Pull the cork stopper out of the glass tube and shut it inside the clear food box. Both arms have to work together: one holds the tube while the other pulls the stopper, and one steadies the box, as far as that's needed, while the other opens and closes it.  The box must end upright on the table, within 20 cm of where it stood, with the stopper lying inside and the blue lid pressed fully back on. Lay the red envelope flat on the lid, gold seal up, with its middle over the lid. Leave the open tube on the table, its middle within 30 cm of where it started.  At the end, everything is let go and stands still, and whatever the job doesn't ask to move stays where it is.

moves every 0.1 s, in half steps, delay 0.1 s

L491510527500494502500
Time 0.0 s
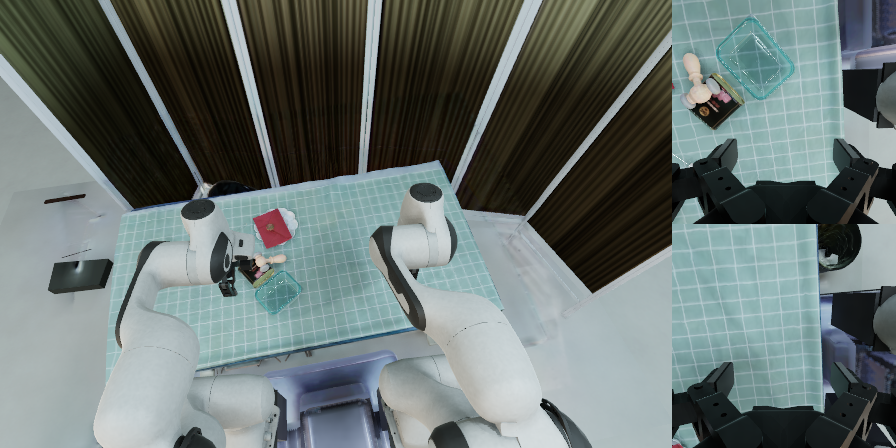C557 R549731368500600497509497400085e562645253 L428733357500600495506495400085e436643244

L482520554498488502500
L473530576497484504500
L466542593493480505492
L460550602491478504492
L460552604491478506493
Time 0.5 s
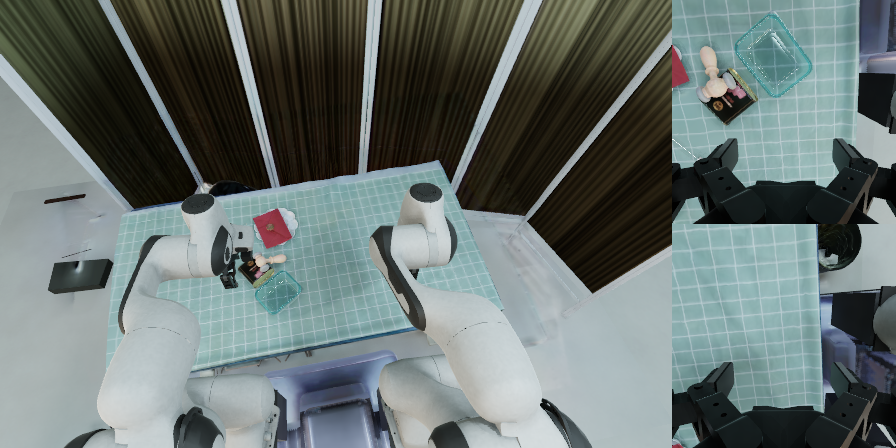C557 R549731368500600497509497400085e562645253 L426734366500600497513497401081e436641251

L458552604491478506500
L460548604490480508500
L460546602492480509500
L460544602492480509492
L462546603492480509492
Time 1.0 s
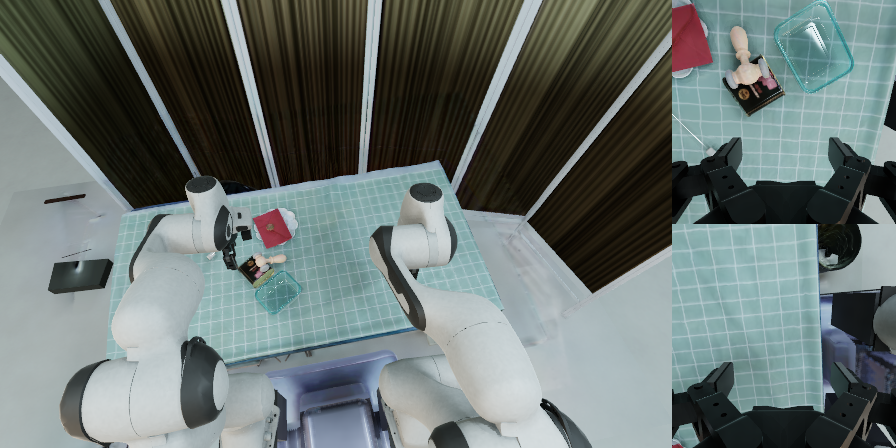C557 R549731368500600497509497400085e562645253 L420742382498600494526495404077e434636274

L462546603495480507493
L462548603495480507500
L462548603495480507500
L462548603494480509500
L462548605494480509493
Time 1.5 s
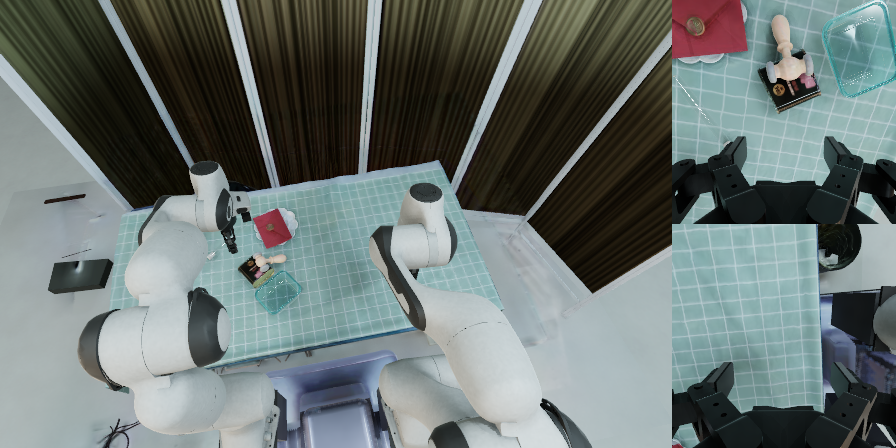C557 R549731368500600497509497400085e562645253 L414748398496600492538494408069e431638294

L464548605497478507493
L464548603497480507493
L463554599495478507495
L462560595494478509500
L464558583495480507500
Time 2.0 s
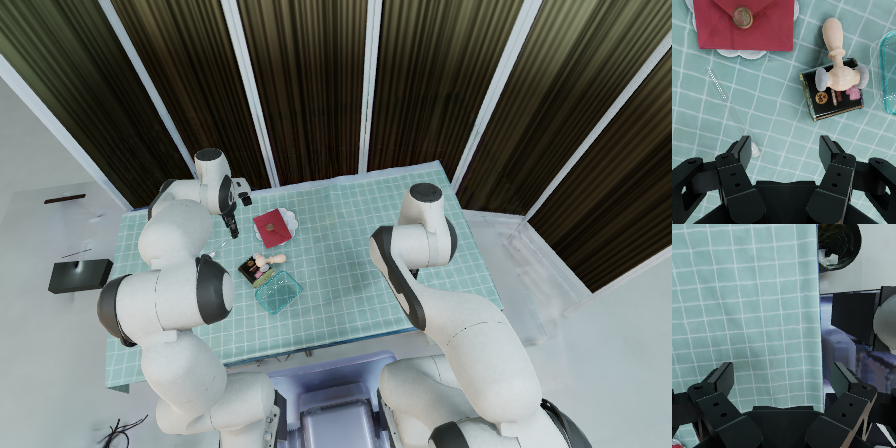C557 R549731368500600497509497400085e562645253 L409754415494599491549495413060e428644311

L465566577494478509500
L468572573494478509500
L472564560494480509500
L475574556494480509493
L478580553494478509493
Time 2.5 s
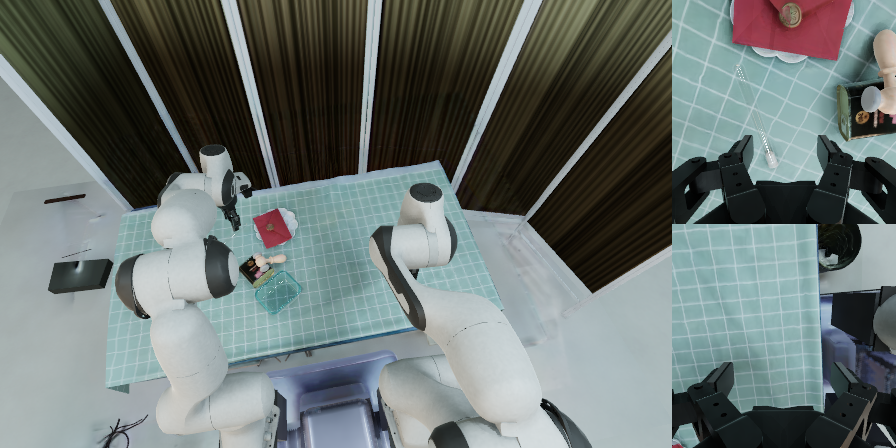C557 R549731368500600497509497400085e562645253 L404765427492599489560496420057e426653326

L481572545494482509493
L484578542496482509495
L484580540496482509500
L485576538498482510500
L488558532499486508500
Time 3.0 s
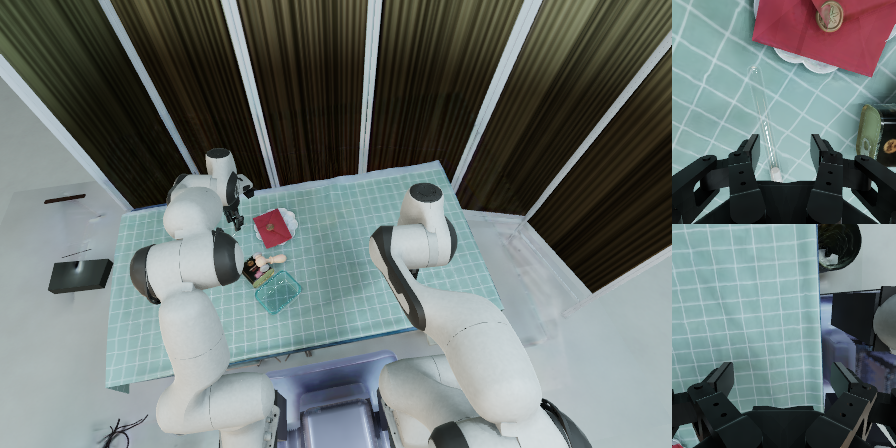C557 R549731368500600497509497400085e562645253 L402777433491599486570496429046e425661336

L489552528499488508500
L489546526500490508500
L489542524500490508500
L490540522500492508500
L490538521500494508500
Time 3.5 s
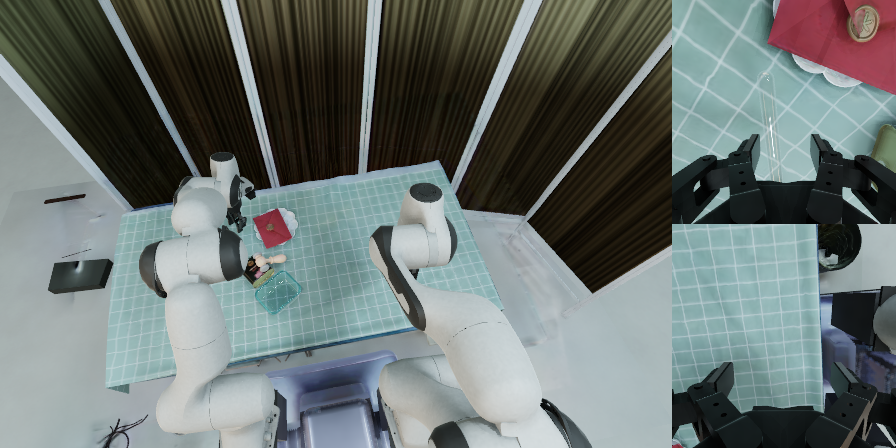C557 R549731368500600497509497400085e562645253 L401784436490598484575497434046e425667341

L492536519501494506500
L490534519499494506500
L490532519499494506500
L491532517499494506500
L493526515499496506500
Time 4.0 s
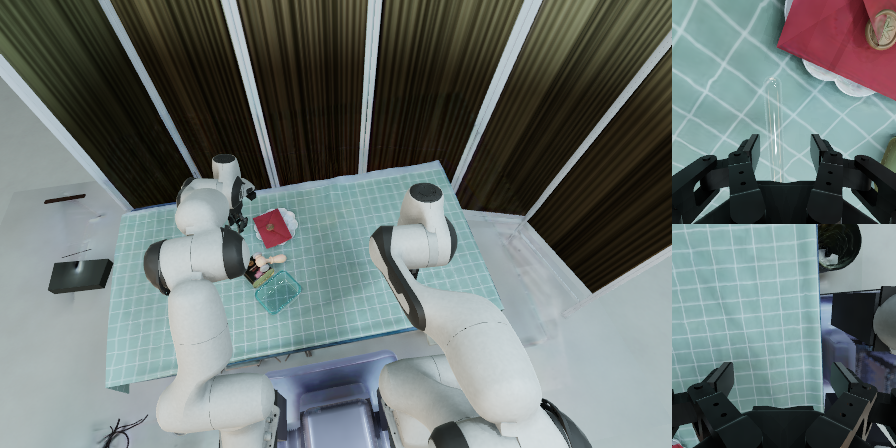C557 R549731368500600497509497400085e562645253 L401788438489598484577498436046e425670343

L496522511
L496516509
L494514509
L495512507
L495512507
L495512505
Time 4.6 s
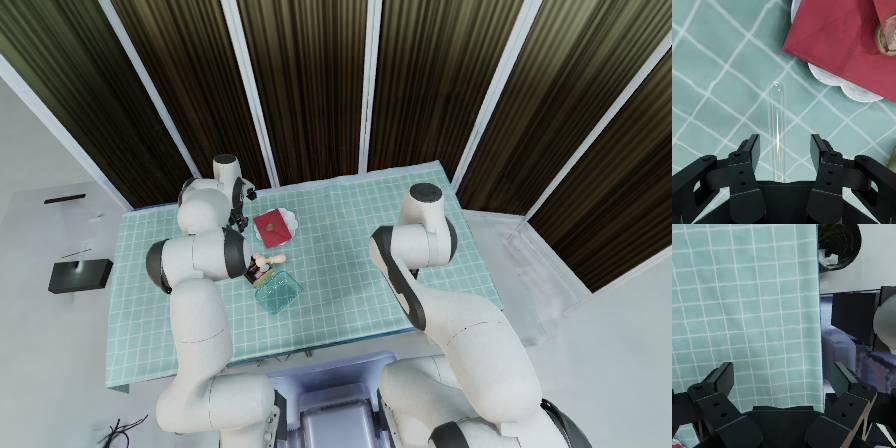C557 R549731368500600497509497400085e562645253 L400790439489598484578499437046e425672344

L497510506
L497506504
hold
hold
L500496498
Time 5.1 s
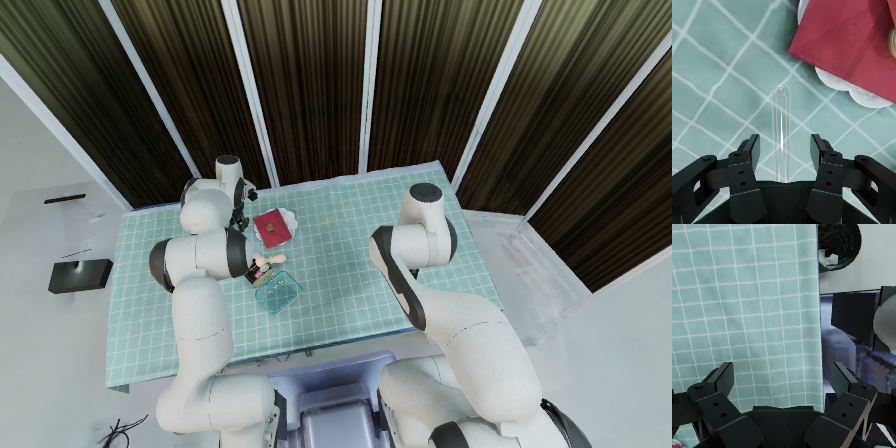C557 R549731368500600497509497400085e562645253 L400792440487598484578500437046e425674346

L501496496
L501496496
L501498494
L501498494
L501498494
L501498494
L501498496
L501498496
L501498496
L501496496
L501496496
L500496498
L500496498
L498512498
L496524497
L494534499
L494534501
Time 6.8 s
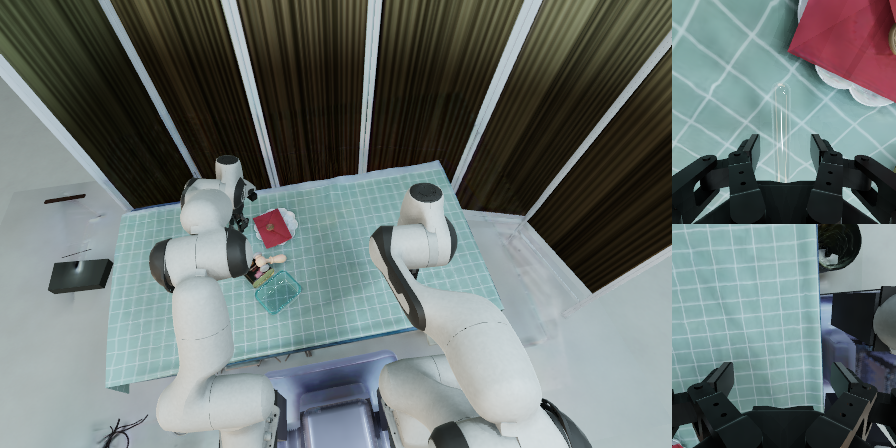C557 R549731368500600497509497400085e562645253 L400792439487598483578499438046e425674346

L493536505
L494538509
L494536511
L493536513
L493534515
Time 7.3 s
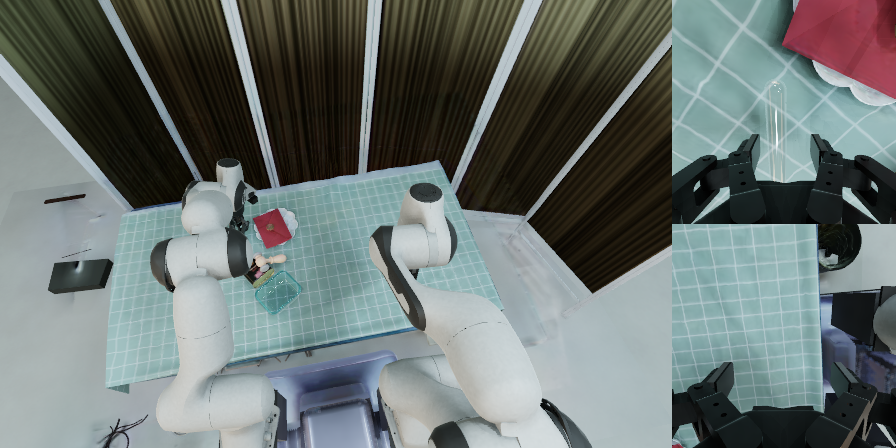C557 R549731368500600497509497400085e562645253 L400795437487597481578498438046e425675346

L493532515506500499500
L493530517506500499500
L493530515
L495530515
L495528515
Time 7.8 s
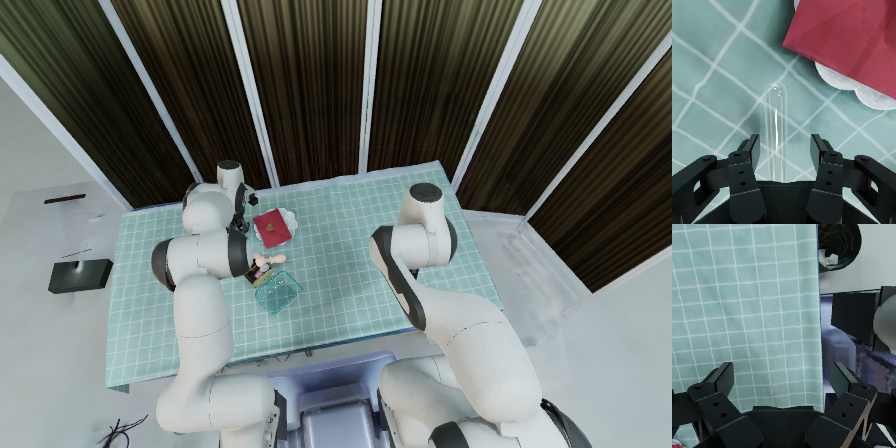C557 R549731368500600497509497400085e562645253 L400798437487597481578498437046e425676347

L495524515
L495522515
L495520515
L495518513
L496514509
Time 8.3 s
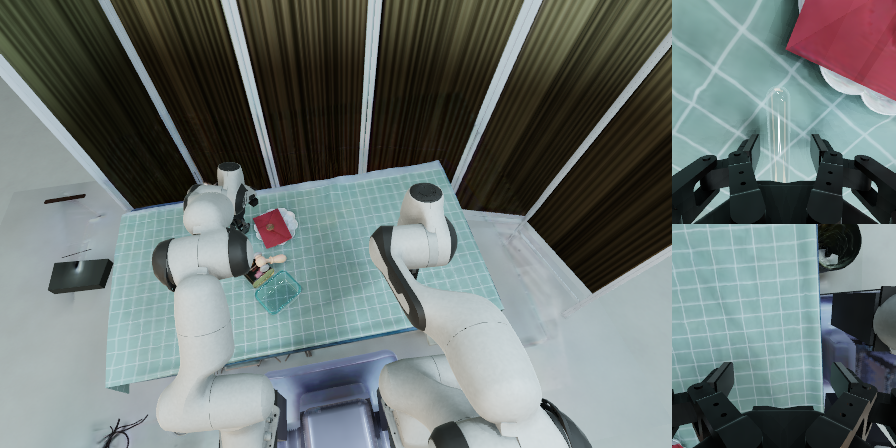C557 R549731368500600497509497400085e562645253 L399800438487598483578499437046e425677347

L499508508
L500500500
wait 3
L499496504
L499490508
L499492506
L501492504
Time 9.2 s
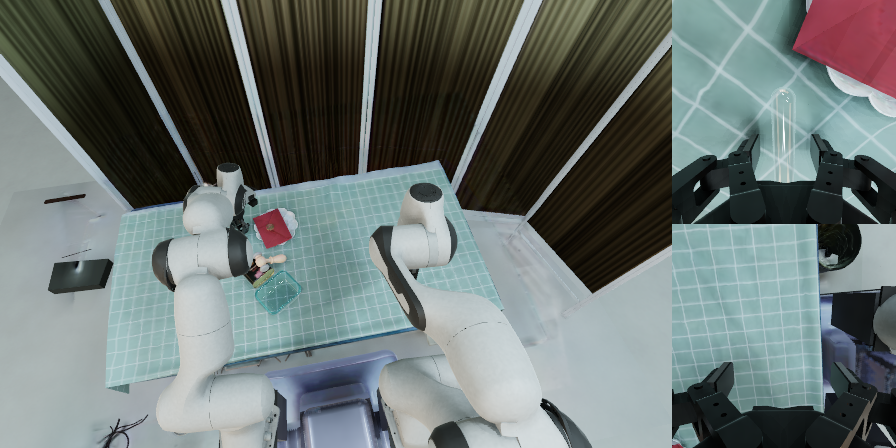C557 R549731368500600497509497400085e562645253 L398800439487598484578500438046e424677348

L503492505
L505492505
L505492505
L505492505
L506494503
L506496501
L504498499
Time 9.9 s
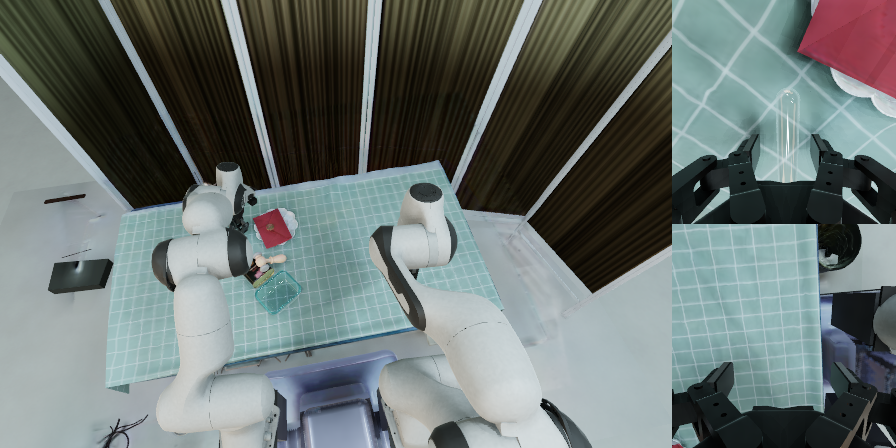C557 R549731368500600497509497400085e562645253 L398799440487598485578501438046e424677348

L505498497
L505498497
L505500497
hold
hold
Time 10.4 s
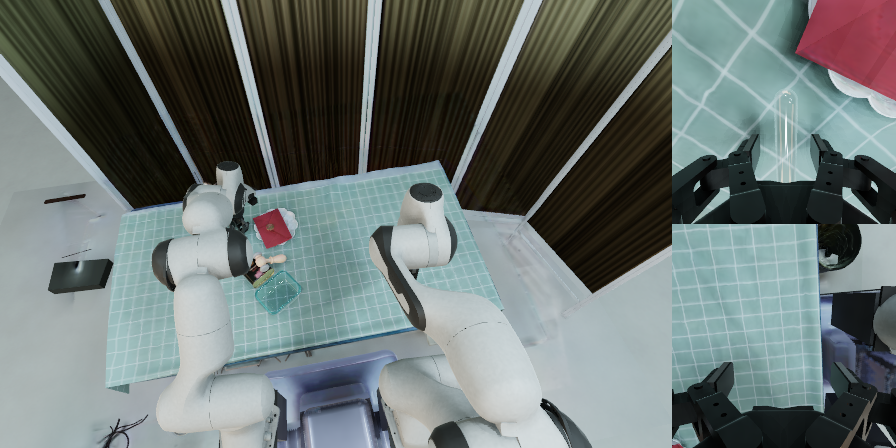C557 R549731368500600497509497400085e562645253 L399799440487598484578500438046e424677348

hold
hold
hold
R472508499502488500500 L500500500500500500460
R442516497502478502500 L500500500500500500460
R421522495504470503500 L498500500500500500460
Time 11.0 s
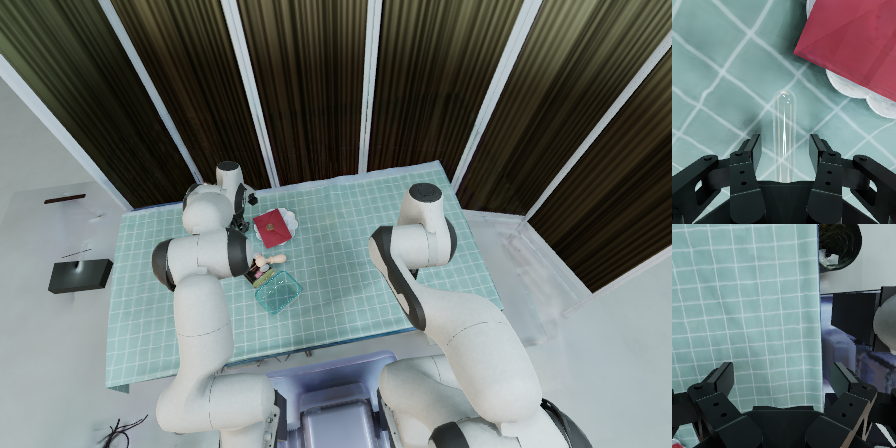C557 R548731368500600497511497401085e562645253 L399799439488598484578500438037e424677348

R406532492503464505495 L498484498500502502471
R400538491503462505495 L497470495500502502482
R406538492503464505495 L497460493500502502481
R405540494501464504500 L492460480500490500481
R405542496501462504500 L488462465502478500490
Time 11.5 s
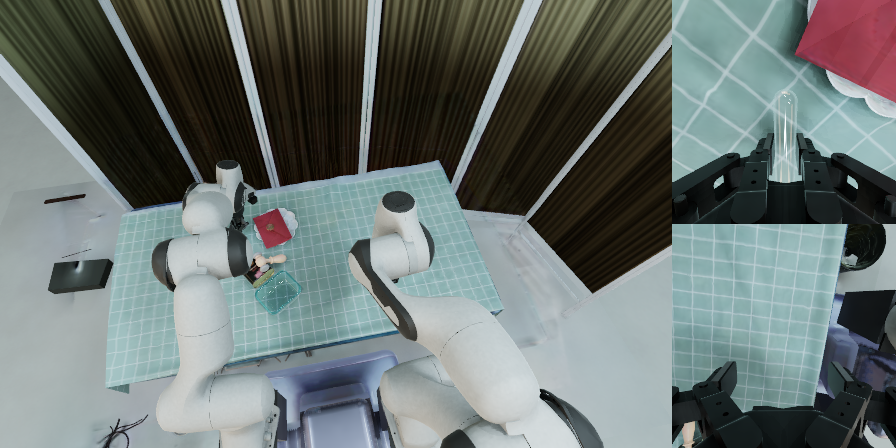C557 R532733367499600501532501405080e566644254 L399797440488598484578499438019e424677347

R407542497499464504500 L486470457504470501490
R405542498499464504500 L482478442504462501490
R403544498499462504500 L482482434504460501490
R405542498499464504500 L482486434504460501490
R403542498499464504494 L482486434506460501490
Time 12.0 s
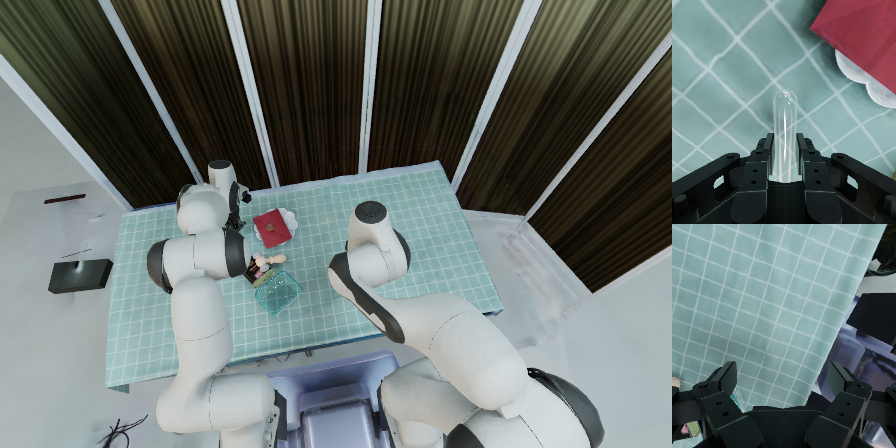C557 R516738366497600504553505415080e567642259 L396795435492598482588499453019e424673345

R401540498502462502494 L482486434508458501490
R403538498502464502494 L484486436508460501490
R398536499500464502500 L484486436508458501490
R396536501500462502500 L484486434508458501490
R398536501500464502500 L484486436506460501490
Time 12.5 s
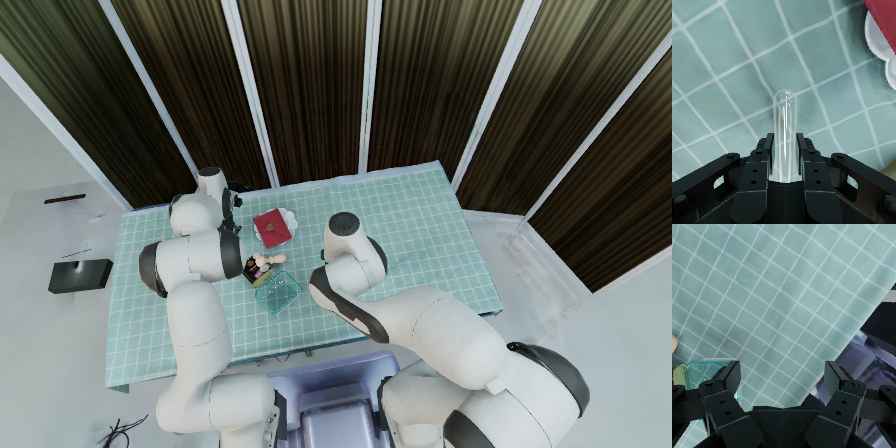C557 R500743364496600507570508429074e565639267 L393794426496598481597499475019e423668341

R396538501500464502500 L484486436506458501490
R394540500500464502500 L484486436506458501490
R398540499500464502500 L483488438506458501490
R396540501500464502493 L484488436506458501490
R394540500500462500493 L484488434506458501490
